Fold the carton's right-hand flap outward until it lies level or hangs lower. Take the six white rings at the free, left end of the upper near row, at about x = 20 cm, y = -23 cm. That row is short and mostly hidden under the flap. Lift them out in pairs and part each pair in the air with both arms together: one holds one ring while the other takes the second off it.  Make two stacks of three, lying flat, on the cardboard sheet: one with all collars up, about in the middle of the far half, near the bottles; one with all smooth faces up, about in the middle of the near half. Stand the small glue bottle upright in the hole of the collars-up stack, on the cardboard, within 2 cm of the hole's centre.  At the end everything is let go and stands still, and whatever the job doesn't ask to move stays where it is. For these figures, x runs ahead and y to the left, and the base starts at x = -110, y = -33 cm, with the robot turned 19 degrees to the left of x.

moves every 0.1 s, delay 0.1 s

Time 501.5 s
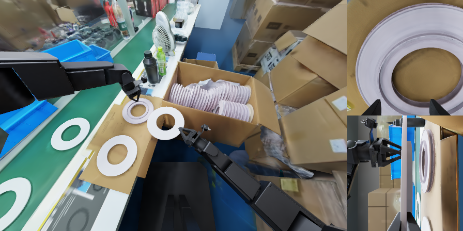C560 R508619301424501566500600499004e600602218 L445618346498600500566501425046e400531296

L553480463500503498524e503504502
L555485464500503498517e511507508
L554496467500504498510
L550506465499505499500
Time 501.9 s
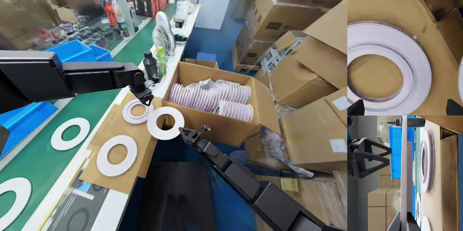C560 R508619301424501566500600499004e600602218 L464610334499600501567501426072e402532297

L535512472
L525515477498503500500
L511519488
L503523494e510505505
